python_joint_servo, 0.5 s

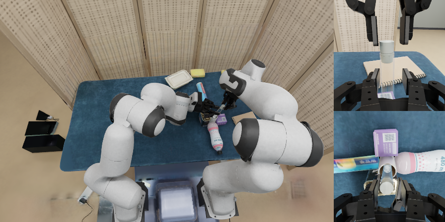R joints 0 -10 -17 -141 11 125 21, 422 -339 216, -4 23 -97, -100 -1 4, 33. L joints -31 33 -8 -113 -103 121 98, 422 -305 160, -17 -95 -25, -99 16 7, 33. Camera -143 17 1159, 51 -1 -86, -7 -100 -3
right.servo_j([-0.002, -0.177, -0.291, -2.467, 0.195, 2.183, 0.371])
right.gripper.move(0.033)
left.servo_j([-0.542, 0.580, -0.136, -1.968, -1.795, 2.112, 1.702])
left.gripper.move(0.033)

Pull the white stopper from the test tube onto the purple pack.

right.servo_j([0.006, -0.160, -0.286, -2.472, 0.197, 2.221, 0.377])
right.gripper.move(0.000)
left.servo_j([-0.551, 0.609, -0.136, -1.936, -1.806, 2.131, 1.712])
left.gripper.move(0.000)
